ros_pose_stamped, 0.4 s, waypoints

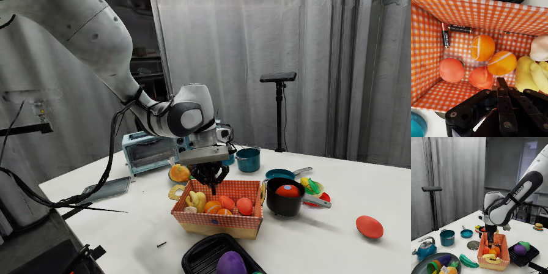R 562 -87 100, -1 -5 -100, -57 82 -3, 0. Camera 174 -476 471, 67 67 -31, 66 -73 -15
pose: {position: {x: 0.5625, y: -0.0872, z: 0.0995}, orientation: {x: 0.297, y: -0.955, z: 0.021, w: 0.012}}
gripper: {position: 0.0000}

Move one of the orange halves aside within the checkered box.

pose: {position: {x: 0.5115, y: -0.1453, z: 0.0927}, orientation: {x: 0.238, y: -0.971, z: 0.008, w: 0.023}}
